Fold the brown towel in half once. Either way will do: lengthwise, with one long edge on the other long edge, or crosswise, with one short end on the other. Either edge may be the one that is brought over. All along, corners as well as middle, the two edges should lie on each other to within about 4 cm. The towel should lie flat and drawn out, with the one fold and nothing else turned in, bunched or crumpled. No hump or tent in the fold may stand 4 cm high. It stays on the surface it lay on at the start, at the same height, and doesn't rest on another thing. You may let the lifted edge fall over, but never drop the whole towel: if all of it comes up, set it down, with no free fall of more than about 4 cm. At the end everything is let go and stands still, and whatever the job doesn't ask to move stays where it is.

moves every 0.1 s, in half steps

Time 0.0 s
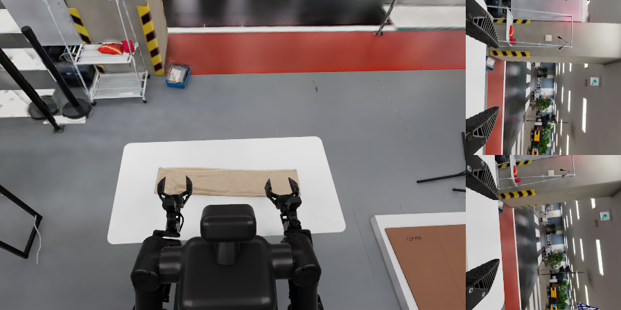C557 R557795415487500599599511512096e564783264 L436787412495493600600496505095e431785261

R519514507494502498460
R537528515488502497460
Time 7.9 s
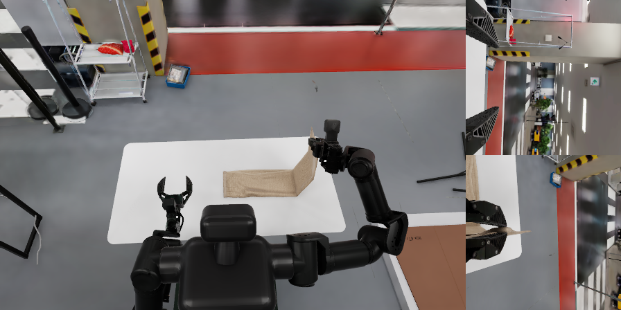C557 R587745430503562578600499497009e622733320 L436787412495493600600496505095e431785261

R363504498500494496492
R359514499500494498492
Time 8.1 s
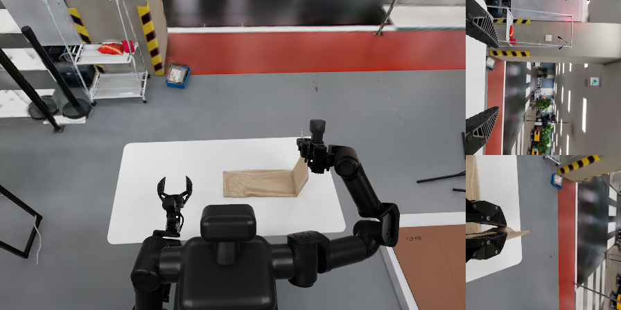C557 R575746430504562578600497497009e619735325 L436787412495493600600496505095e431785261

R359520499e463518567
R359534499500494498492e459516563
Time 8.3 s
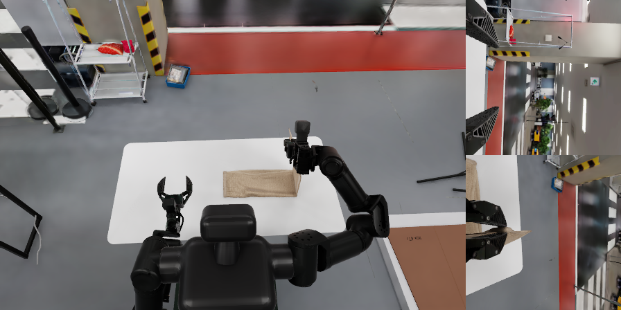C557 R562748430504562578600498497009e615737332 L436787412495493600600496505095e431785261

R367540498500494496492
R367552496500494498492
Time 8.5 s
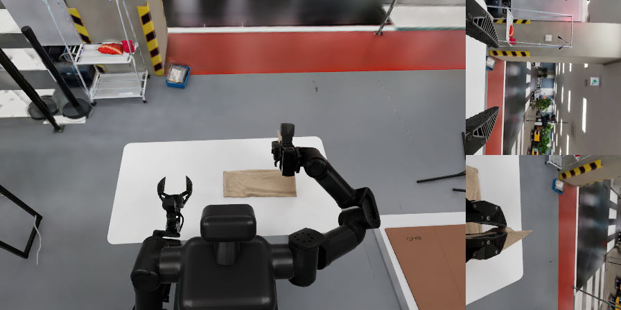C557 R550752430504562578600496498009e610741338 L436787412495493600600496505095e431785261

R371558496
R377570493498494498492e458498549
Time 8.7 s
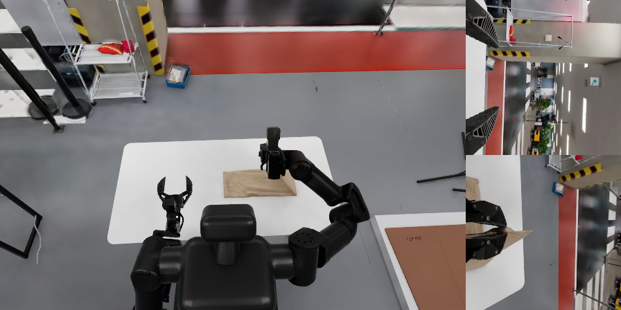C557 R540756430503562579600497498009e605744342 L436787412495493600600496505095e431785261

R383574495498494496492e458488549
R391580494500496496492
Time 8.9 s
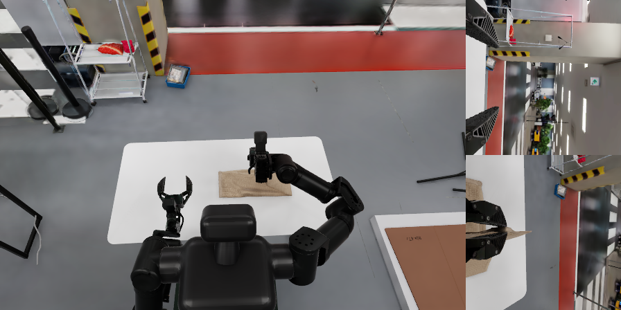C557 R527765430503561579600495499009e600743348 L436787412495493600600496505095e431785261

R395588494498496496492
R401602492496496496492
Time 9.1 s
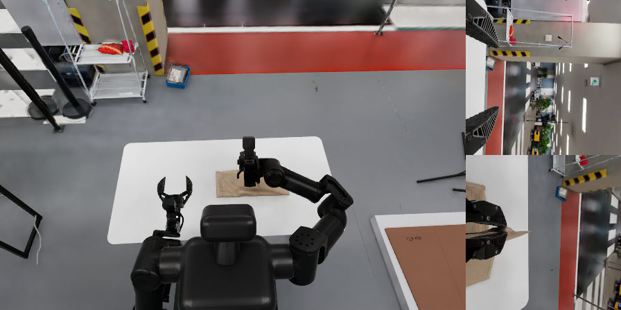C557 R517773430503561579600494500009e593747351 L436787412495493600600496505095e431785261

R409604495
R417614492
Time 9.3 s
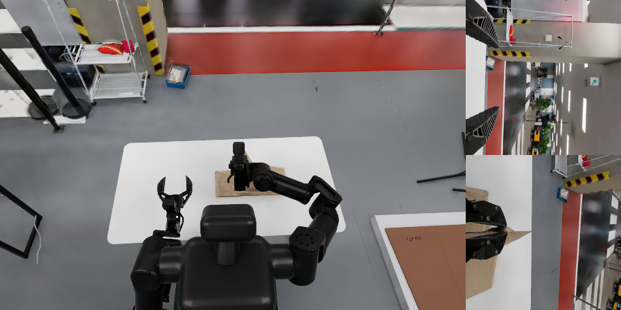C557 R508783430503561579600494500009e586752353 L436787412495493600600496505095e431785261

R423620492496498498492e436548503
R433626489496498496492e440548497
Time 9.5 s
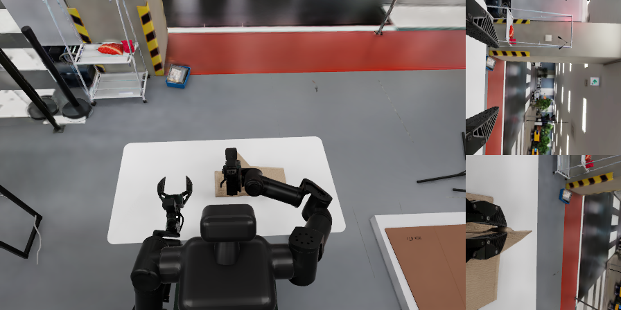C557 R501794430503561579600493501009e580757353 L436787412495493600600496505095e431785261

R439626491
R449632490498498496492
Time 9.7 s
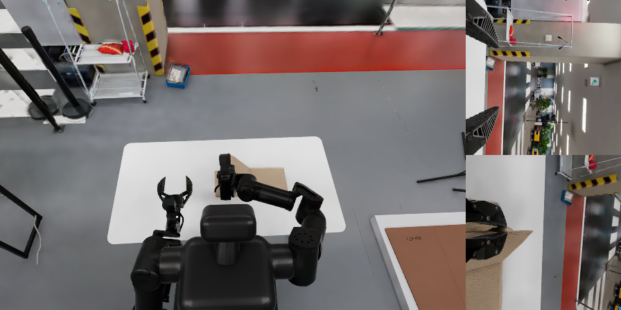C557 R495806430503561579600493501009e574761352 L436787412495493600600496505095e431785261

R459634491
R471626488496498496492
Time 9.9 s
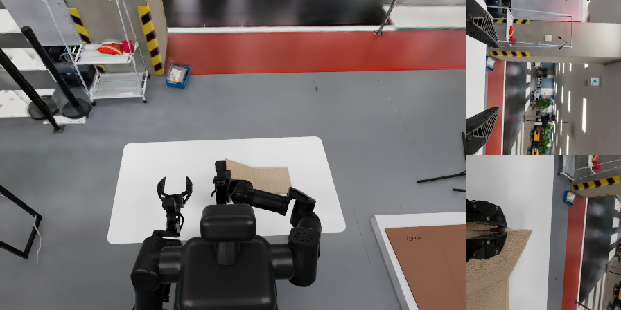C557 R491818430503561579600492502009e570766350 L436787412495493600600496505095e431785261

R479612490
R489588493e466536473
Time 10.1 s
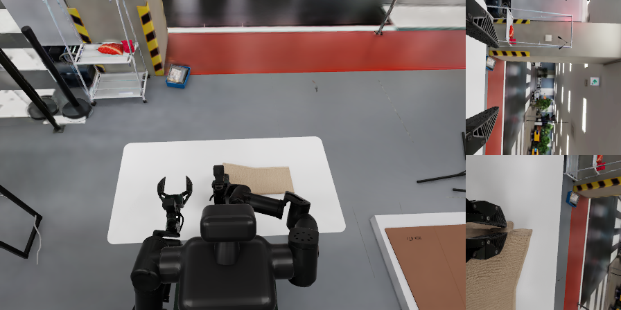C557 R489828429503562579600492503009e566769348 L436787412495493600600496505095e431785261

R493574492e472532474
R496554494
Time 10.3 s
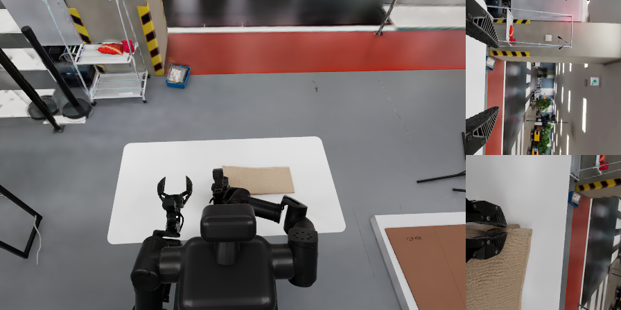C557 R489834429503562578600491503009e564771346 L436787412495493600600496505095e431785261

R498538496498500498492
R498520496
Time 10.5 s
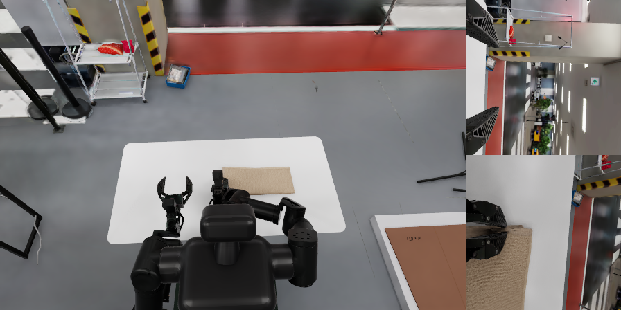C557 R489837429504562578600491503009e563772345 L436787412495493600600496505095e431785261

R498508496
R496502498
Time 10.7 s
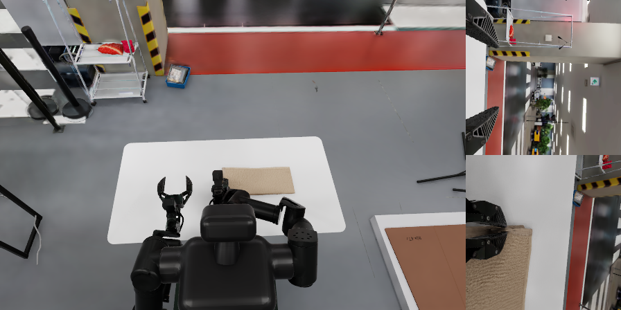C557 R489837429504562578600490503009e562772345 L436787412495493600600496505095e431785261

R496502498
hold
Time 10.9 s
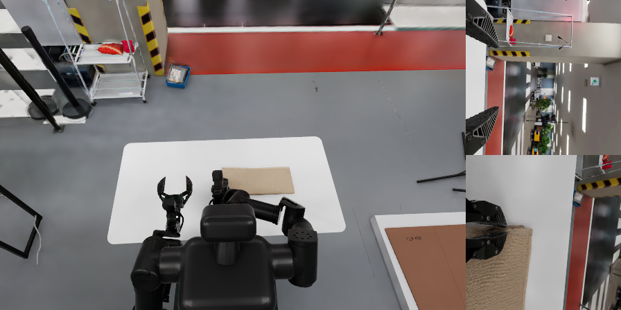C557 R489838429504562578600490503009e562772345 L436787412495493600600496505095e431785261

hold
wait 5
R500496498500500500540
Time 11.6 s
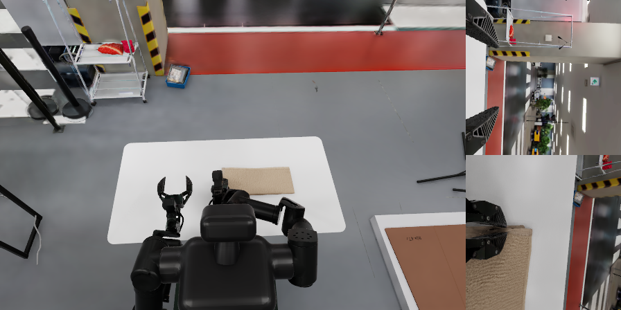C557 R489838428504563578600490503011e562772345 L436787412495493600600496505095e431785261

R500490498500500500540
R501470488500500500540
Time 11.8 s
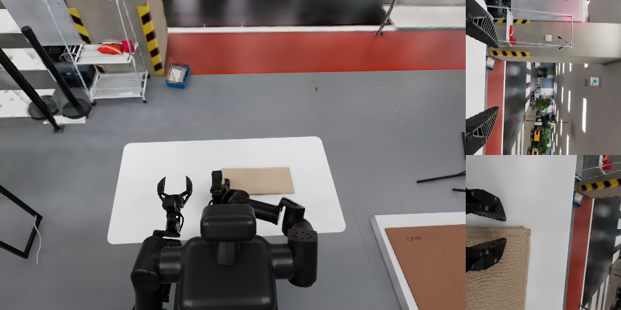C557 R488837427504563578599490503038e563772345 L436787412495493600600496505095e431785261

R505450482500500500535
R501418466502500502522
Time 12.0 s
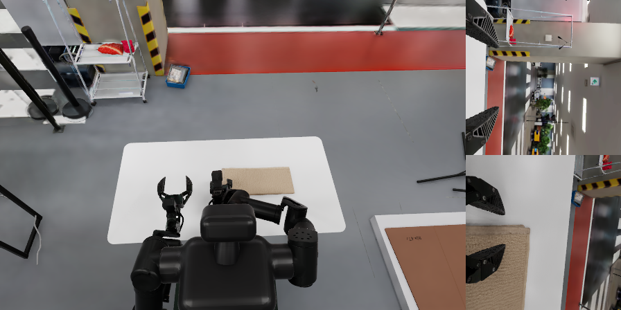C557 R489831425504563578599490503058e565772345 L436787412495493600600496505095e431785261

R500398448502500502513
R497396432500498502505
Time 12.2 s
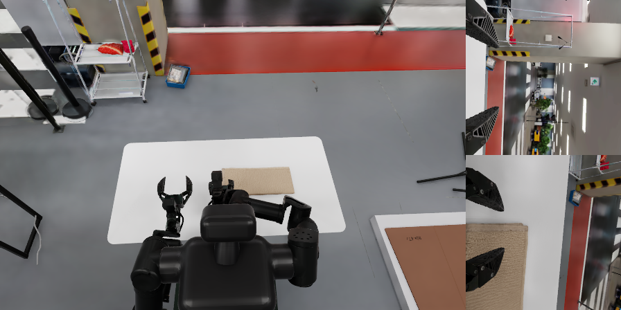C557 R489822418505563578599489502065e568771345 L436787412495493600600496505095e431785261

R498402424e501554432
R499426436e453604363
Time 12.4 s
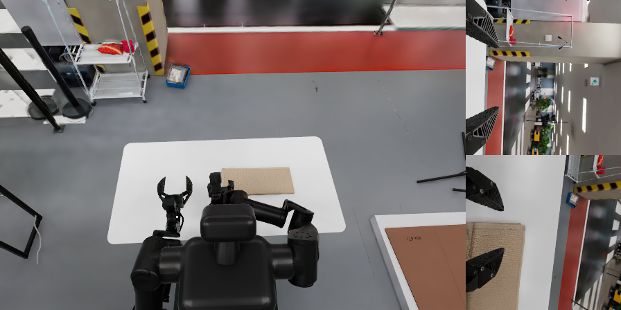C557 R488811412504560580599487505066e567776338 L436787412495493600600496505095e431785261

R501458440496504506500
R509488465494506506500
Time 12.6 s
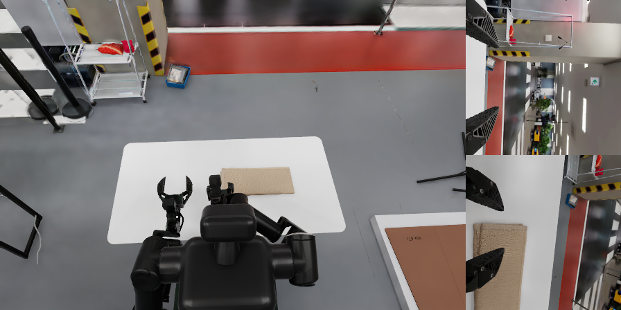C557 R488808407504561579599489504066e561785326 L436787412495493600600496505095e431785261

R505498486496504504500
R506500502
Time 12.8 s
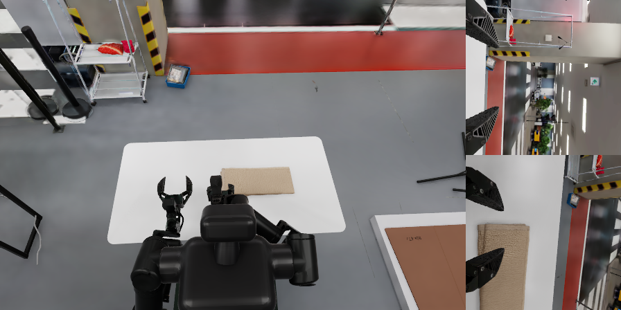C557 R489808406504562578599490503066e560786323 L436787412495493600600496505095e431785261

hold
hold
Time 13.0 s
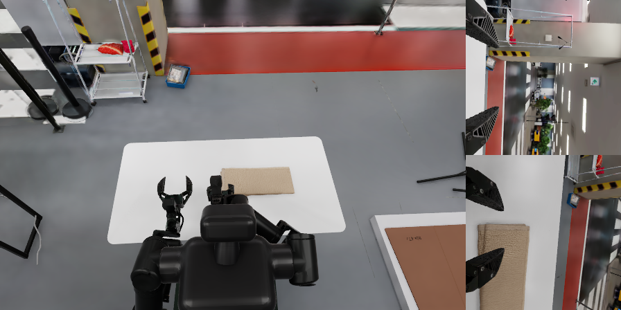C557 R489808406504562578599490503066e560786323 L436787412495493600600496505095e431785261

hold
hold
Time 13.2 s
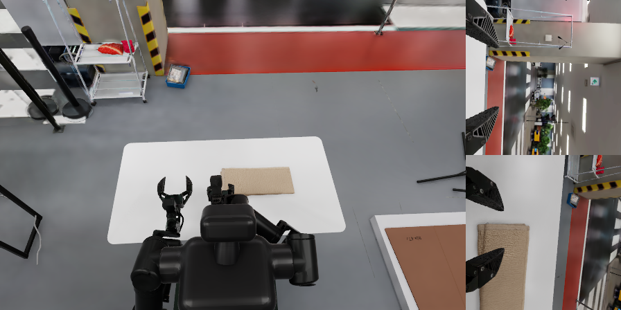C557 R489808406504562578599490503066e560786323 L436787412495493600600496505095e431785261

hold
hold
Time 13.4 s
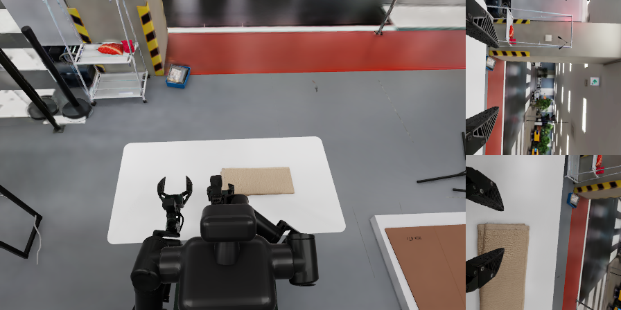C557 R489808406504562578599490503066e560786323 L436787412495493600600496505095e431785261

hold
hold
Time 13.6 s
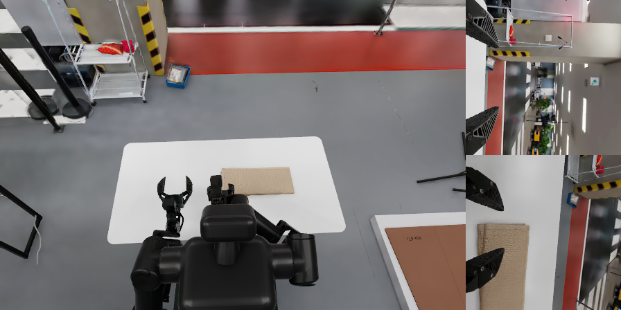C557 R489808406504562578599490503066e560786323 L436787412495493600600496505095e431785261

hold
hold
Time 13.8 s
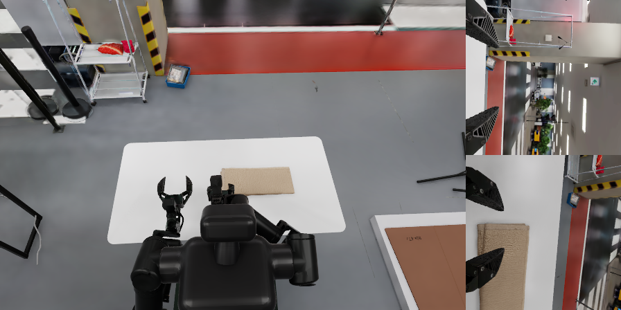C557 R489808406504562578599490503066e560786323 L436787412495493600600496505095e431785261

hold
hold
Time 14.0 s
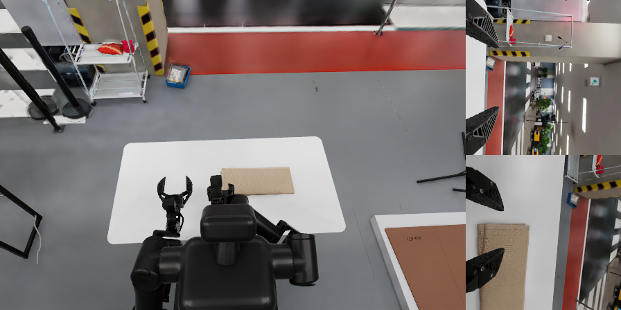C557 R489808406504562578599490503066e560786323 L436787412495493600600496505095e431785261

done
